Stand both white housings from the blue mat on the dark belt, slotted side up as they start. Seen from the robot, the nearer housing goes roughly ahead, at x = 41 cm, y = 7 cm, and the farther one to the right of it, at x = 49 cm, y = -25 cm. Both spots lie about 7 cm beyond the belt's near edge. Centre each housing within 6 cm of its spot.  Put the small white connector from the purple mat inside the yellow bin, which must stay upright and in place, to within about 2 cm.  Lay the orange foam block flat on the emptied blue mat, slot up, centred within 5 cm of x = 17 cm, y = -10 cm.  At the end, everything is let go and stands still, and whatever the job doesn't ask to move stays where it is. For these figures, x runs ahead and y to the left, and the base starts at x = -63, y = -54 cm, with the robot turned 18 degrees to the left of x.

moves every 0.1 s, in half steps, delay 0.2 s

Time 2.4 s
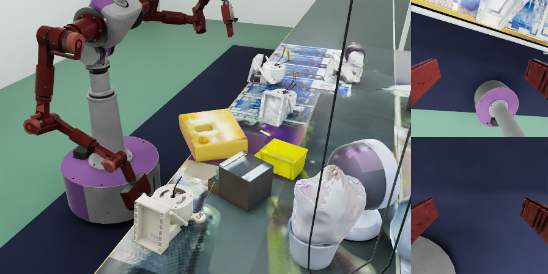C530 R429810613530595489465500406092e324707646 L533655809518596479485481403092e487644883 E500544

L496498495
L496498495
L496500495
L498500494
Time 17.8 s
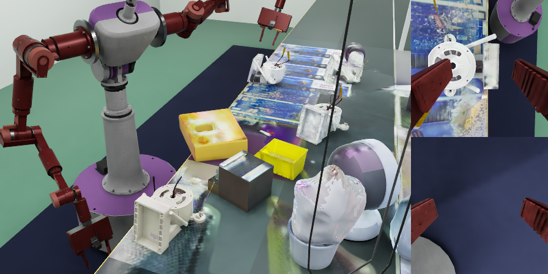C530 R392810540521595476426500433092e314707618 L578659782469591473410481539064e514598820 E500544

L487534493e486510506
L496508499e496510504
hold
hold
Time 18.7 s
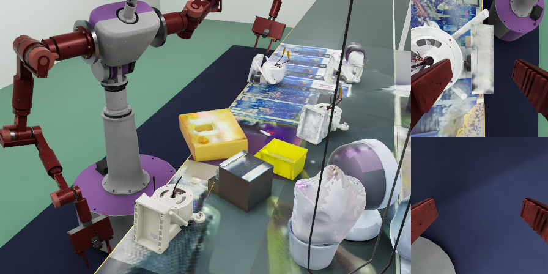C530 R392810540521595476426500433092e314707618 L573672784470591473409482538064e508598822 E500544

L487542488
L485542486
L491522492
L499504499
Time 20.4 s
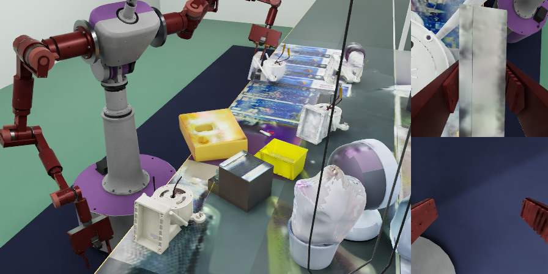C530 R392810540521595476426500433092e314707618 L569679781471591472408482536033e505597823 E500544

L500494500
hold
hold
hold
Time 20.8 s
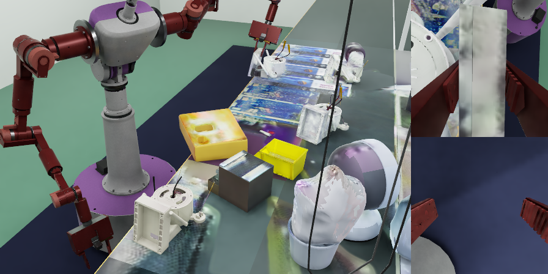C530 R392810540521595476426500433092e314707618 L569675781471591472408482536033e505597823 E500544

L522500477500496500490
L542500455499490499490
L560502430499484499490
L573502412500480500490
L580502405499482501490
L579502407499482501490
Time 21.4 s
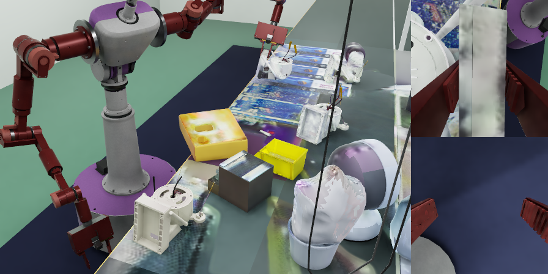C530 R393810540521595476426500433092e314707618 L579675771474591469405482525033e513601821 E500544

L577500411500480500490
L579500409499480499490
L577502408499480499490
L580500405499482499490
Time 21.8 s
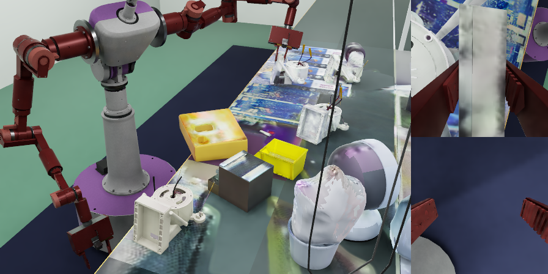C530 R392810540521595476426500433092e314707618 L596675751479591465402481510033e530611813 E500544

L579500407500482500490
L580500408500480500490
L579498407499480499490
L579498407499480499490
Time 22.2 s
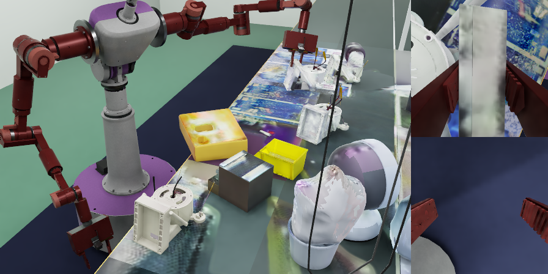C530 R392810540521595476426500433092e314707618 L613676733485592463402482494033e546624800 E500544

L580498408499482499490
L582498406500482500490
L569500420499482501490
L558504429499484499490
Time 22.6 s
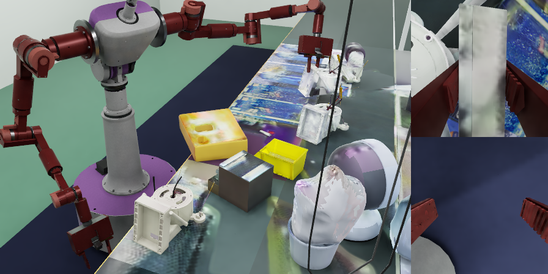C530 R392810540521595476426500433092e314707618 L631676714492592461404482478033e558631782 E500544

L532516459499492499490
L512528484
L504532493
L500534500
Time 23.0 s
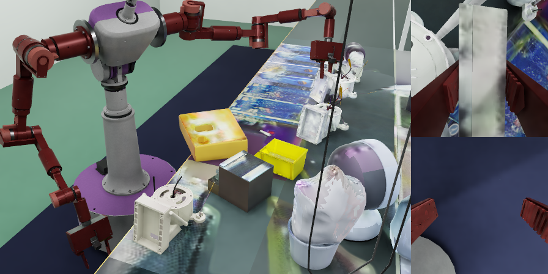C530 R391810540521595476426500433092e313707618 L641678700495591459406482471033e565632768 E500544

L499520501
L500504500
hold
hold
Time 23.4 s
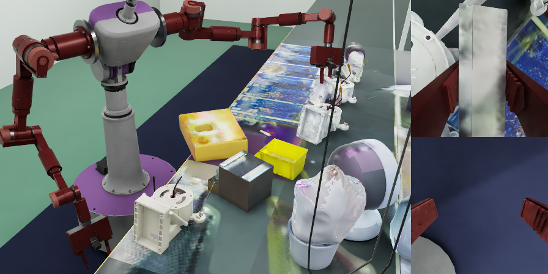C530 R391810540521595476426500433092e313707618 L641683700495591459406482470033e565633768 E500544

L500500500500500500536
L501500501500500500536
L501500501500500500524
hold
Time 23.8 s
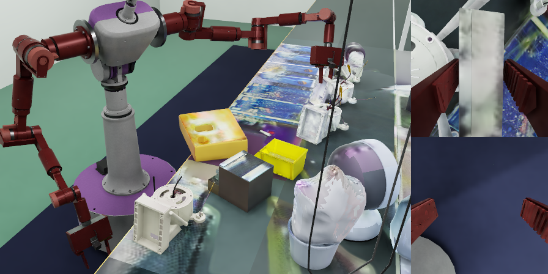C530 R391810540521595476426500433092e313707618 L642683700495591459406482470056e565633768 E500544

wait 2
L501474514
L503446527
L503412538
L502390545
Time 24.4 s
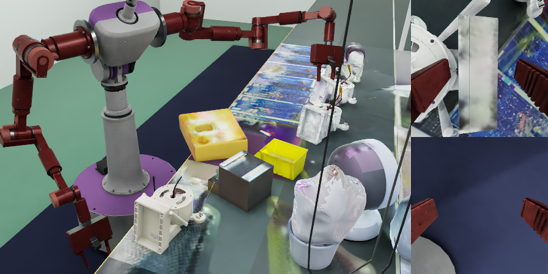C530 R391810540521595476426500433092e313707618 L641679701495591459406482471068e565632768 E500544

L480406522501514499500
L456426500501530496500
L440458477501542496500
L427484458503552494500
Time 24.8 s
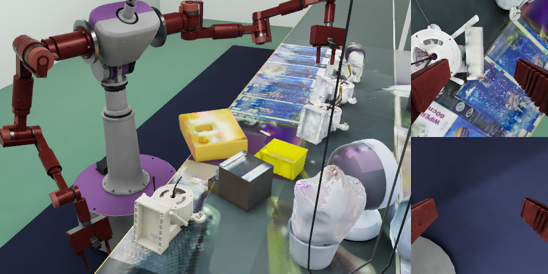C530 R391810540521595476426500433092e313707618 L639660708493592460404483478068e566626768 E500544

L420498448504554496500
L417504445504554496500
L417506445503554494500
L414506446503556494500
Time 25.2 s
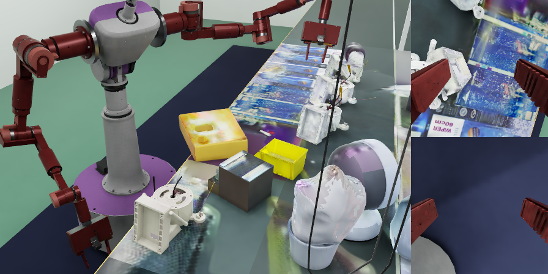C530 R392810540521595476426500433092e313707618 L623656700482593467402487515068e567626766 E500544

L414504446504556496500e510516466
L414504443505554494500e511514458
L414506440504554493500
L416504444503556494500
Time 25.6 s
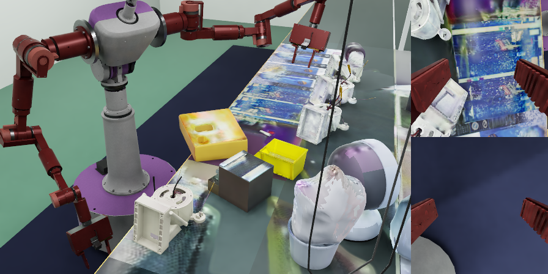C530 R392810540521595476426500433092e313707618 L605656688475594479416490554068e569628760 E500544

L417504445504554496500
L416504444504554496500
L416504444504556496500
L414504443504556496500
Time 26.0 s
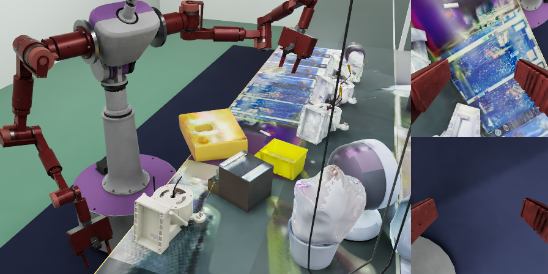C530 R392810540521595476426500433092e313707618 L587657675473596492445491583068e571629750 E500544

L408504437498550496500e506488443
L400504432496548496500e503486443
L397504429494548497500
L397504429494548497500
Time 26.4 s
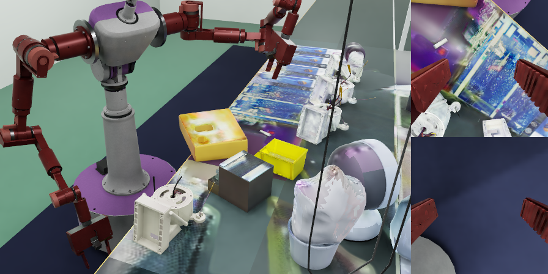C530 R392810540521595476426500433092e313707618 L567658662475597504481491598068e572628737 E500544

L397504429496548496500
L397504429497548497500
L392504428496550499500
L394504429494548497500e476482405
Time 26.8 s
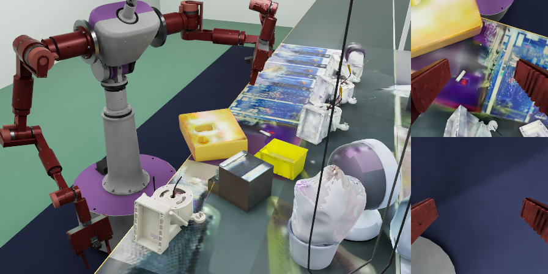C530 R392810540521595476426500433092e313707618 L545659647480598509517495598068e571627719 E500544

L392508428494548497500e469482401
L394510429494550497500
L397522432494550497500
L395530433494550497500
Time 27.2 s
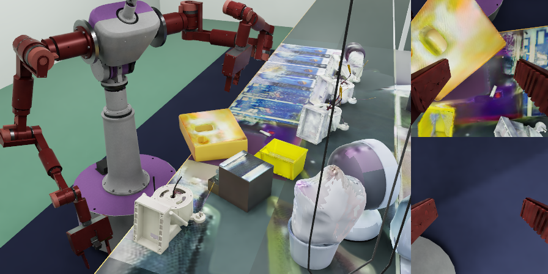C530 R392810540521595476426500433092e313707618 L522661632485598511552498585068e565625698 E500544

L398540436496550496500
L400548438496550496500
L403560440496550499500
L409564446496548499500
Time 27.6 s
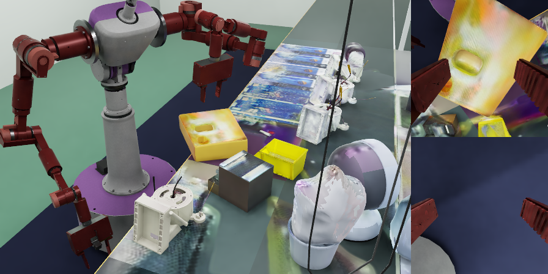C530 R392810540521595476426500433092e313707618 L501668617492599511581500559068e554625679 E500544

L425556458497538497500
L444546470497528497500
L471526484499514499500
L493506496
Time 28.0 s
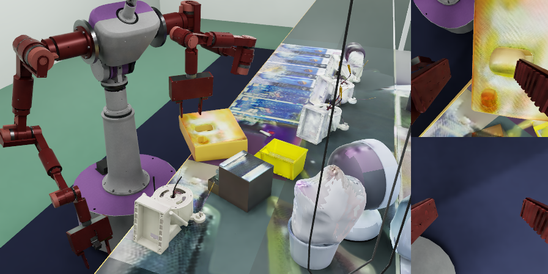C530 R391810540521595476426500433092e313707618 L483680606497599510595500530068e542628666 E500544

hold
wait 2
L506520503
L512538505
L514550508
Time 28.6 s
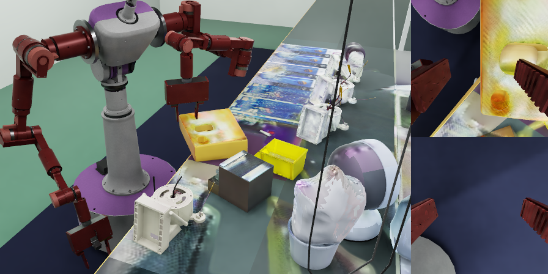C530 R391810540521595476426500433092e313707618 L481683605498599510596499527068e539630664 E500544

L513554507
L507548507
L503540506
L499536504
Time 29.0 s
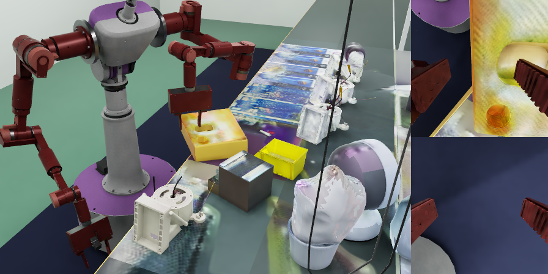C530 R391810540521595476426500433092e313707618 L483693606498600510596499527068e541635667 E500544

L499536504
L500522503
L500504500
hold
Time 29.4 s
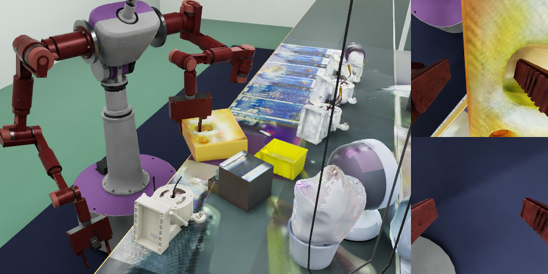C530 R391810540521595476426500433092e313707618 L483700607498599510596499527068e541639668 E500544

hold
L499500501499500501460
L500500500499500501460
L500502500500500500460
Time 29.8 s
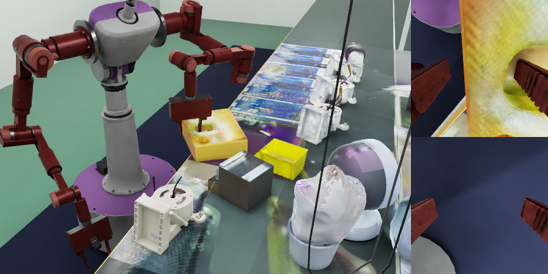C530 R391810540521595476426500433092e313707618 L483700607498599510596499527057e542639668 E500544

L500500500500500500462
L500500500500500500463
L500502500500500500463
L499486501
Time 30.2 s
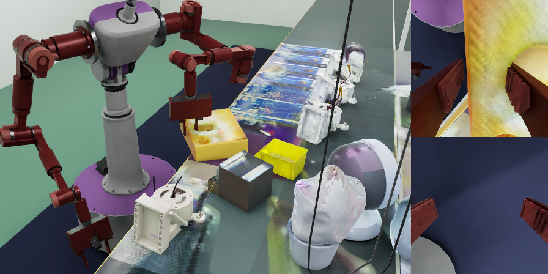C530 R391810540521595476426500433092e313707618 L483700607498600509596500527038e542639668 E500544

L501470501
L500464500
L500466500
L501482499
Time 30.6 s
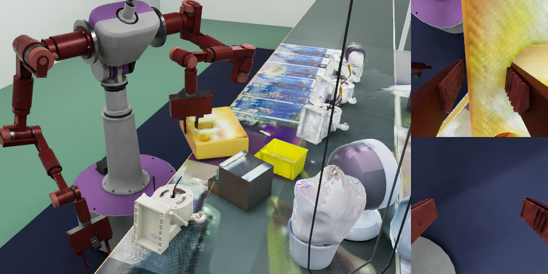C530 R391810540521595476426500433092e313707618 L483697607497600510596500527037e542638668 E500544

L500496500
hold
hold
L523500519499492499490
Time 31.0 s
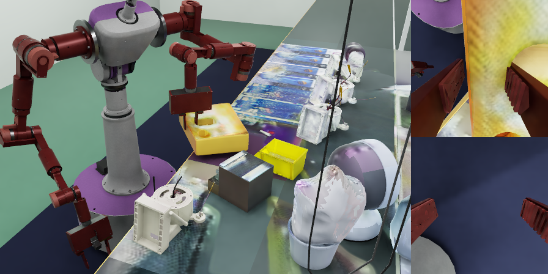C530 R391810540521595476426500433092e313707618 L483693607497600509596500527037e543636669 E500544

L546500539499486499490
L571500559500478500490
L585500573500472500490
L590502577500472500490
L591502578500472500490
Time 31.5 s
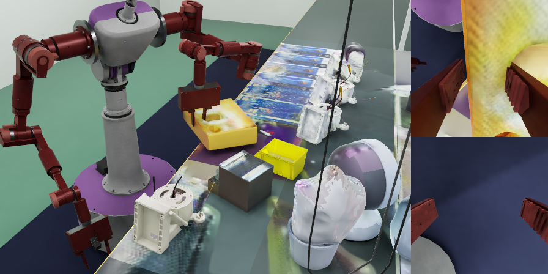C530 R391810540521595476426500433092e313707618 L494693616497600508592500539037e551638679 E500544

L591502578500472500490
L588502578501472501490
L588502578501472501490
L590502580500474500490e523520614
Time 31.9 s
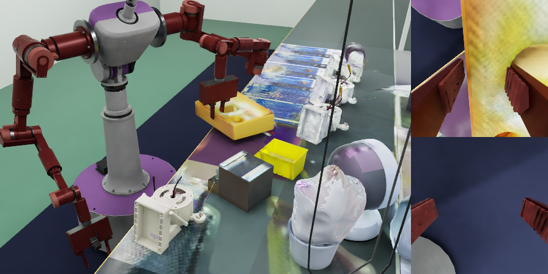C530 R391810540521595476426500433092e313707618 L513693633495600507582500557037e563641701 E500544

L587500580500474500490e516520613
L587502580500472500490
L584504580500474500490
L586502581501474501490
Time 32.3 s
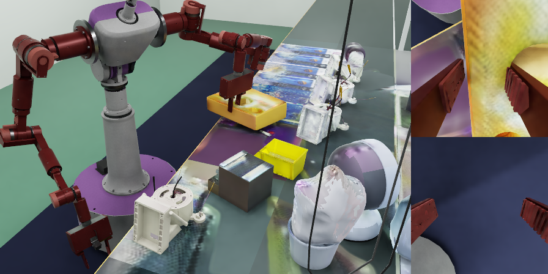C530 R391810540521595476426500433092e313707618 L532693650493600506570500572037e568644726 E500544

L587500583501474501490
L584502580501474499490
L586502581501474499490e480498599
L583500581500476500490e477498593
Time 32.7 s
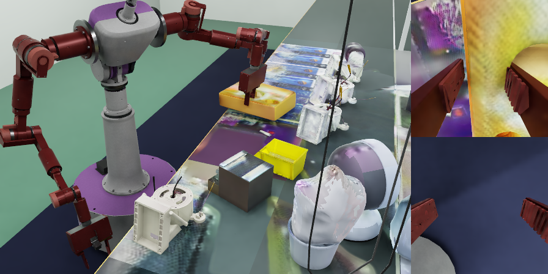C530 R391810540521595476426500433092e313707618 L550693667492600505555500584037e568642749 E500544

L578504580500476500490
L571504573500476500490
L546516548500484500490
L522526523500494500490
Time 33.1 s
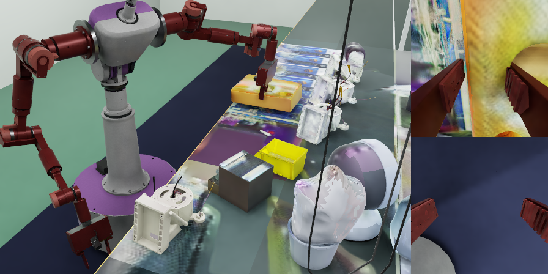C530 R391810540521595476426500433092e313707618 L567693684492600503539500592037e563641767 E500544

L507530510
L502532504
L500520500
L500504500
